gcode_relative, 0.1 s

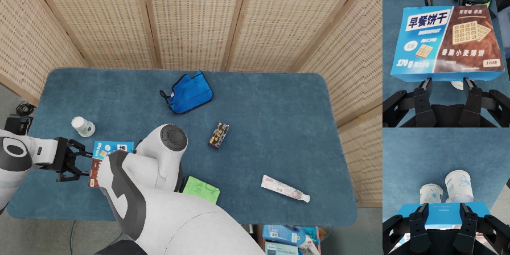R 377 191 136, -6 47 -88, -100 -8 2, 50. L 364 352 146, 4 -49 -87, -100 -6 -1, 50. Camera 251 -3 873, 36 1 -93, 8 -100 2

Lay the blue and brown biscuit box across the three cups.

T1 G91 G1 X-2.5 Y0.7 Z-2.0 A0.0 B0.0 C0.0 S50.2
T2 G91 G1 X-2.5 Y0.2 Z-3.8 A0.0 B0.0 C0.0 S49.9
